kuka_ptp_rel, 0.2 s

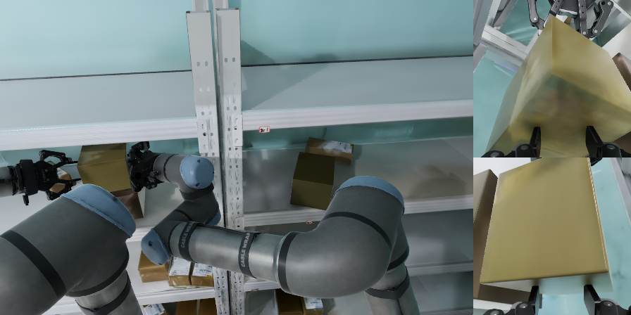R joints -31 -117 -84 3 84 -76, 568 343 179, 57 76 -31, 35 11 93, 48. L joints -28 -93 -91 -129 24 195, 528 486 179, 68 -67 -30, -53 -17 -83, 47. Camera -181 -5 696, 83 4 -55, 3 -100 -2

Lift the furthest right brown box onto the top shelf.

R: PTP_REL {A1 0.29, A2 1.62, A3 -2.18, A4 0.56, A5 -0.51, A6 0.11}
R: GRIP(47.5)
L: PTP_REL {A1 0.18, A2 1.23, A3 -0.89, A4 -1.38, A5 0.47, A6 1.22}
L: GRIP(46.3)
